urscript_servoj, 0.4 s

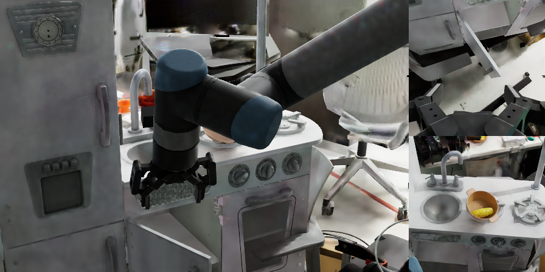R joints -164 -78 113 -139 -107 47, 522 215 327, 30 -21 -93, -55 -83 1, 85. Camera -196 916 835, 63 -69 -36, -74 -67 0
servoj([-2.8644, -1.3661, 1.9785, -2.4272, -1.8605, 0.8267])
rq_move(1)

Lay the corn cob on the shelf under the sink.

servoj([-3.0704, -1.2070, 1.6054, -2.1291, -1.8984, 0.9940])
rq_move(0)
